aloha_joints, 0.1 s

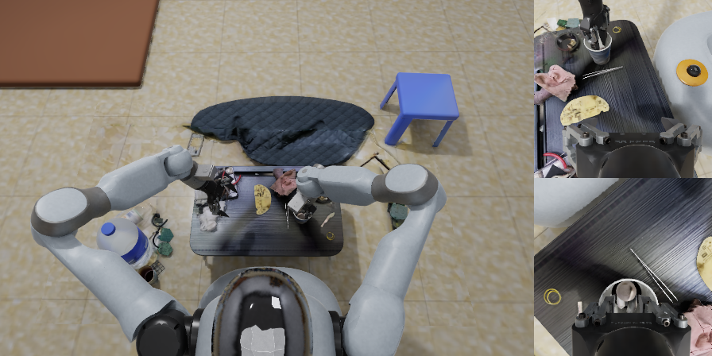R joints 33 64 -106 91 13 -4 -46, 451 -134 317, 0 1 -100, 63 78 0, 35. L joints 137 43 -77 -93 -50 3 53, 438 128 447, -12 -49 -86, -97 25 0, 96. Camera -16 -11 1585, 44 1 -90, 1 -100 -1
[2.388, 0.748, -1.348, -1.622, -0.872, 0.053, 0.924, 0.94, 0.568, 1.119, -1.857, 1.581, 0.235, -0.078, -0.805, 0.34]

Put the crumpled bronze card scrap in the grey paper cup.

[2.388, 0.748, -1.348, -1.622, -0.872, 0.053, 0.924, 0.95, 0.647, 1.038, -1.858, 1.650, 0.172, 0.045, -0.781, 0.35]
